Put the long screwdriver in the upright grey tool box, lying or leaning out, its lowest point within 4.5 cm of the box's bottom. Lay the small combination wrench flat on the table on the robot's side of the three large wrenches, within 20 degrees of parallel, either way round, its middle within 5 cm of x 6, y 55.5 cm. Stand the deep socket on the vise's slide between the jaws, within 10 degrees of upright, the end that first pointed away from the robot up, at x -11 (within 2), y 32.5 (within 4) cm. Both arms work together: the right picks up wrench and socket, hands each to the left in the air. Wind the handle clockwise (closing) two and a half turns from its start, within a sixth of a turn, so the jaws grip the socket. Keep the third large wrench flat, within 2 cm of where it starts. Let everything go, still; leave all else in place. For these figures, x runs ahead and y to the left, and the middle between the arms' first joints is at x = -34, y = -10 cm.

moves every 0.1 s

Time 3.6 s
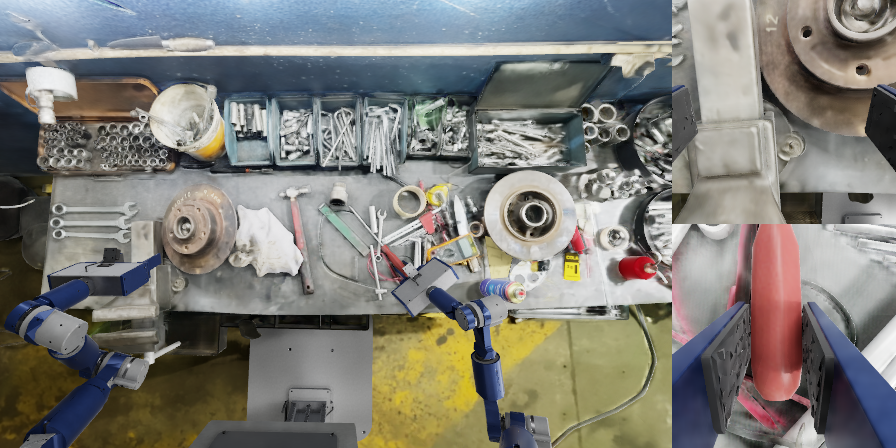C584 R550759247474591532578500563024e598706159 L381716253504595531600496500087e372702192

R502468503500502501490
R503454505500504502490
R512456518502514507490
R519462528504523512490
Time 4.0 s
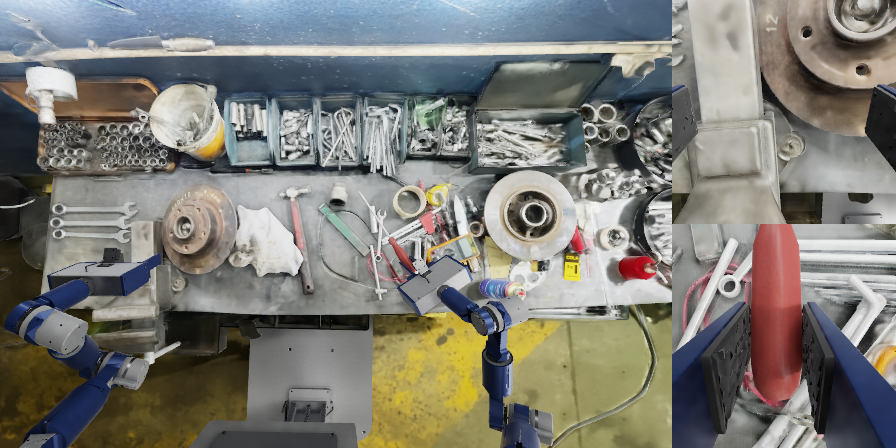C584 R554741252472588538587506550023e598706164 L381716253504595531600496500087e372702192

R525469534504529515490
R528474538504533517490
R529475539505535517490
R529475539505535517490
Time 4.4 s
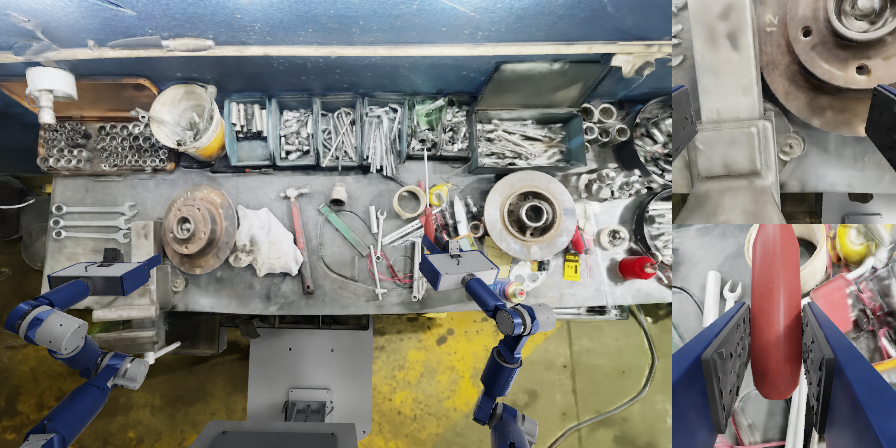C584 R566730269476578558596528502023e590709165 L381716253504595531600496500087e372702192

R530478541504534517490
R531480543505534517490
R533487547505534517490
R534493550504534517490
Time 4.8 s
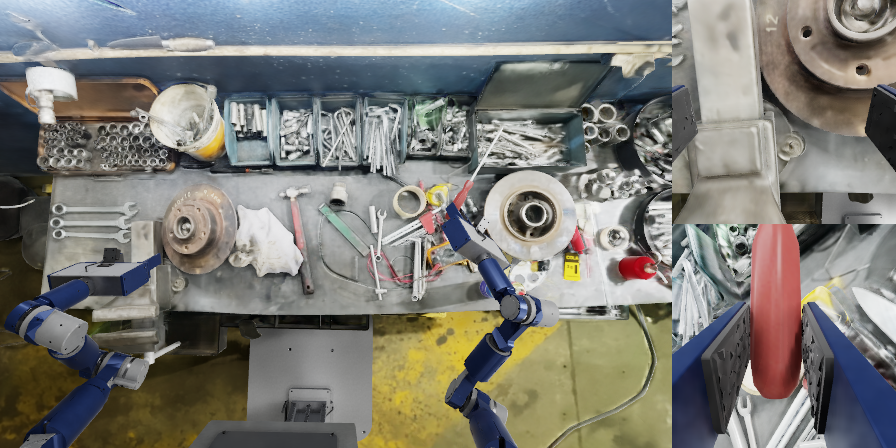C584 R581723288492569572574552458023e575709174 L381716253504595531600496500087e372702192

R534501551504532516490
R534507552505530515490
R534511552504528515490
R533513551504527514490
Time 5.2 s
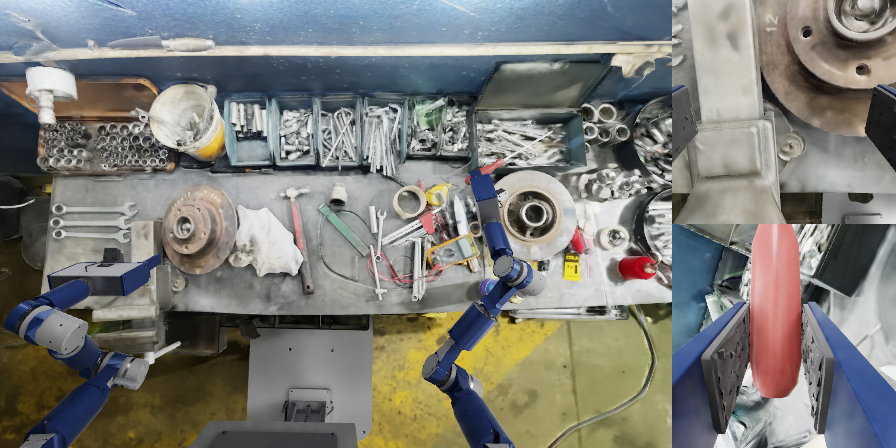C584 R597727311512564576534569436023e562703190 L381716253504595531600496500087e372702192

R530511547504524512490
R526510543503521511490
R519506529502515507490
R510501518501508504490
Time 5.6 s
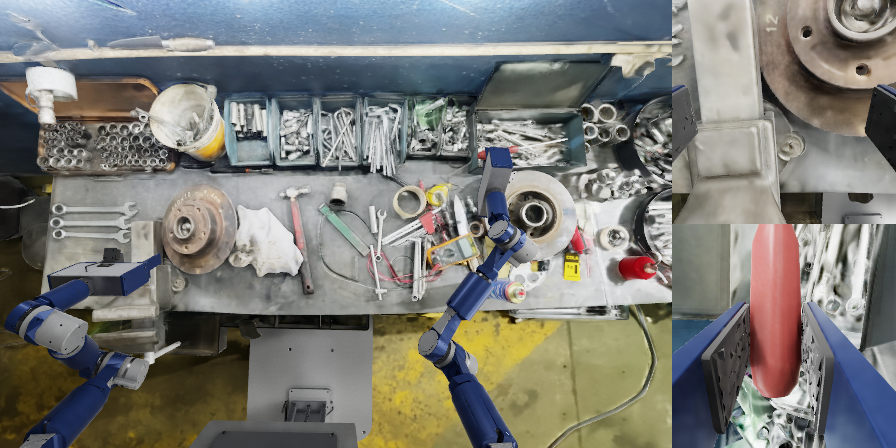C584 R607731326524564573505574433023e558693204 L381716253504595531600496500087e372702192

R505501508500503502490
R502499502
hold
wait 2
R504504505
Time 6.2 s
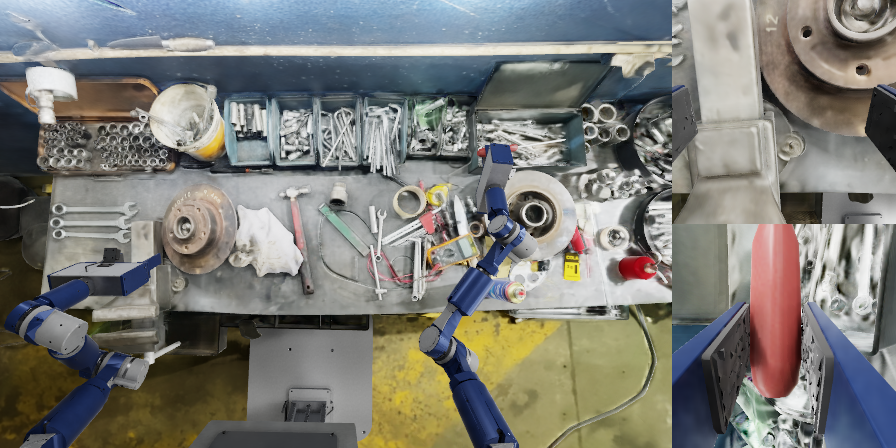C584 R608732327524564573503574433023e559691206 L381716253504595531600496500087e372702192

R508509509500501500490
R515515516501502500490
R520521522
R515519518
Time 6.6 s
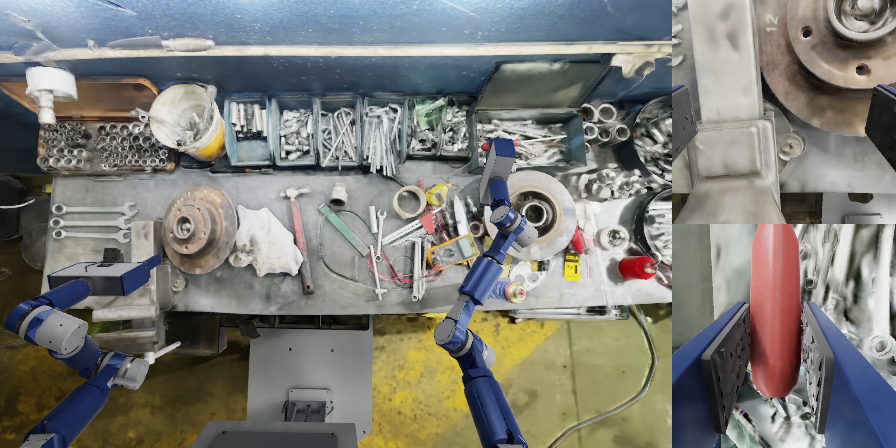C584 R614740334525564572502575433023e566687211 L381716253504595531600496500087e372702192

R509514512500501499490
R505512508
R502511506
R502506503500500500514
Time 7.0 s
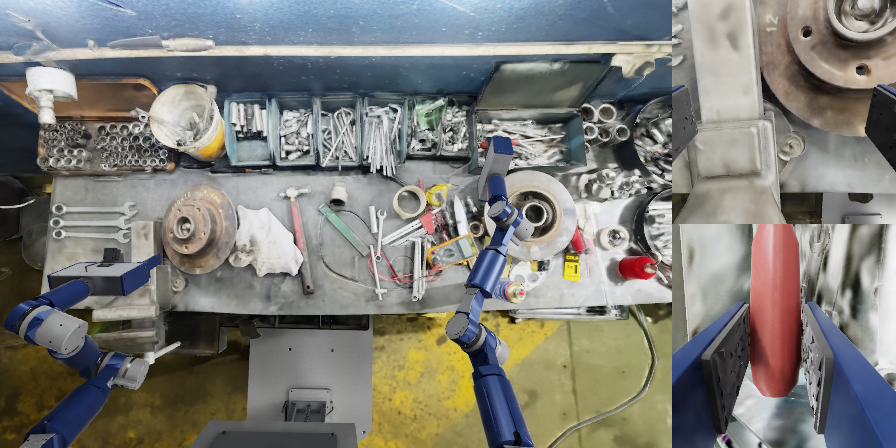C584 R616746337526564572501574433027e571683214 L381716253504595531600496500087e372702192

R501500501500500500510
hold
hold
hold
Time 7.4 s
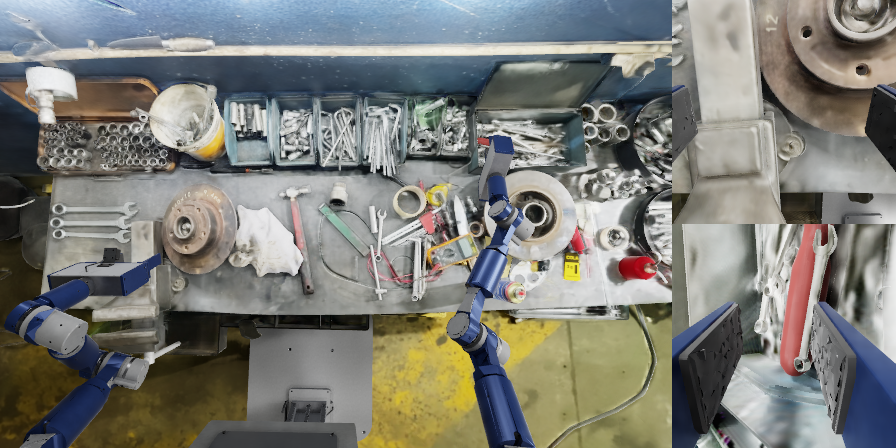C584 R616746337526564572501575433034e571683214 L381716253504595531600496500087e372702192

hold
hold
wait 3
R498494496
R497488491
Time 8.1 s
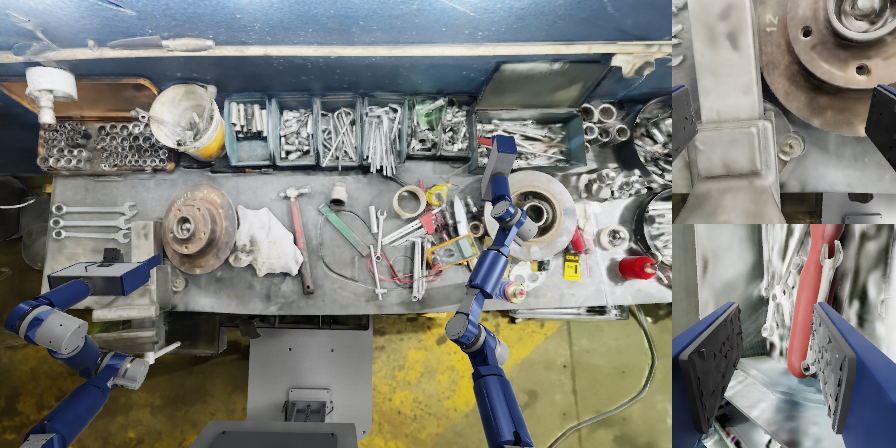C584 R617742337527563573502575434033e569685213 L381716253504595531600496500087e372702192

R492475481
R487466471
R474474465497492495500
R463484463494485491500
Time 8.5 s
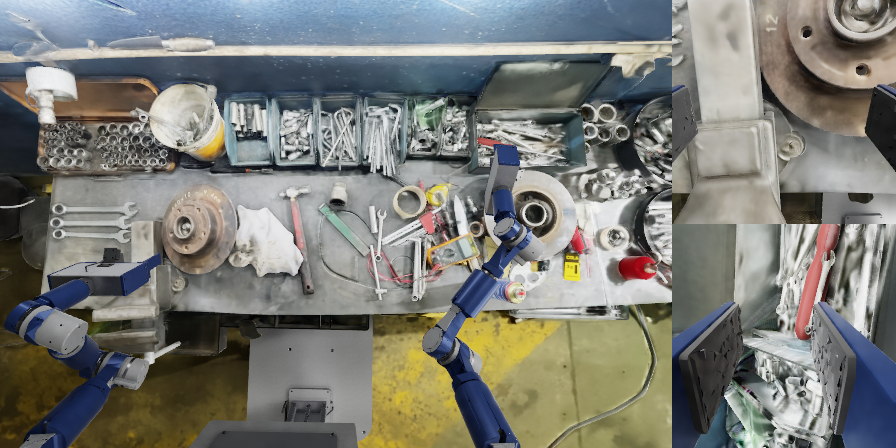C584 R609730324524564573512572432033e560693204 L381716253504595531600496500087e372702192

R454495461491480488500
R449500460490477486500
R448503459490477486500
R448502460490476486500
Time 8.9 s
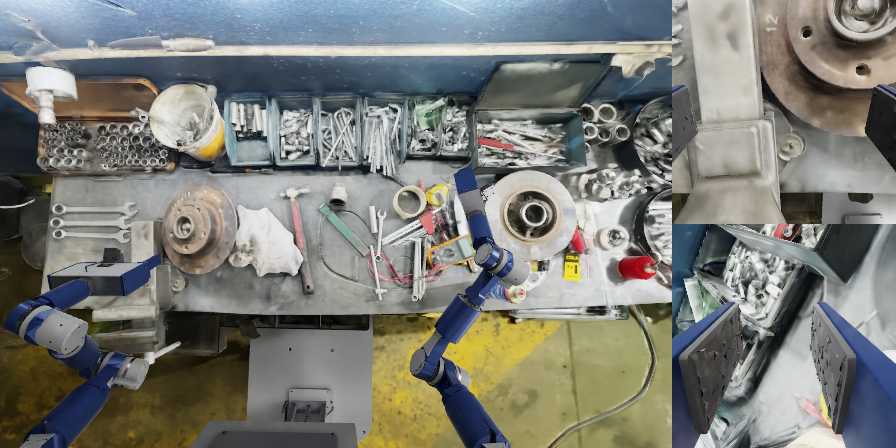C584 R587729307514571569550555433033e555701191 L381716253504595531600496500087e372702192

R448505460490476486500
R449508460490476486500
R449512460490476486500
R449513460491477485500
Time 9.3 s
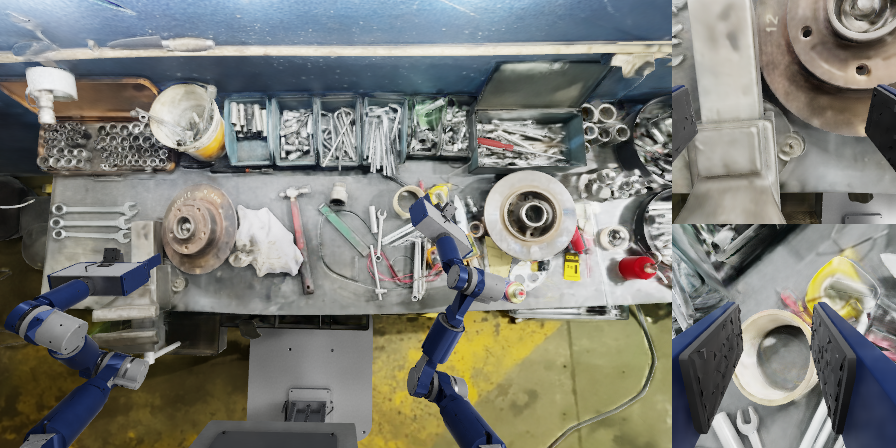C584 R564733290506579561582531451033e554706181 L381716253504595531600496500087e372702192

R450515460491477485500
R450517461490476486500
R455515464491478487500
R459513468492480488500
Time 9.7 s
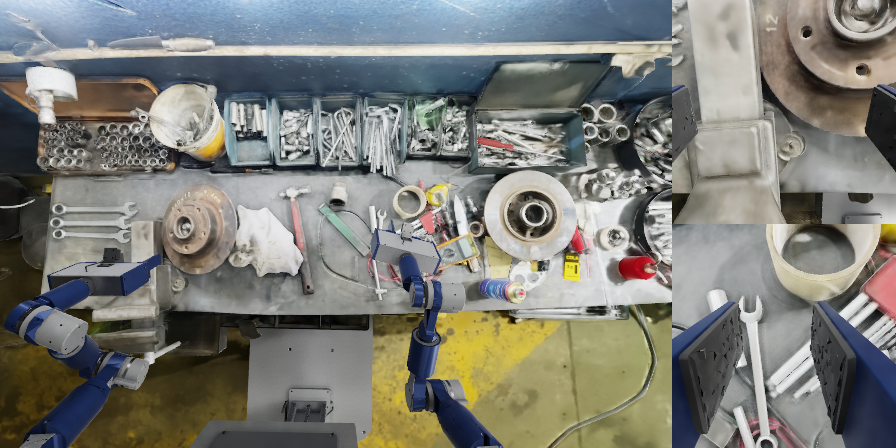C584 R543739274504586550598507480033e552707174 L381716253504595531600496500087e372702192

R472510478494487492500
R484505487497493495500
R493502494499496497500
R498501498
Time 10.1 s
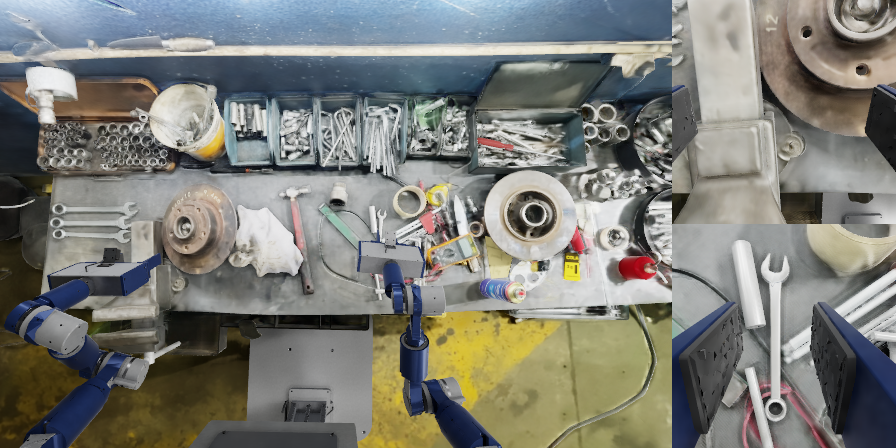C584 R537741270505588547600499490033e551707173 L381716253504595531600496500087e372702192

hold
hold
hold
R499506497499500500484
R498512495500500500484
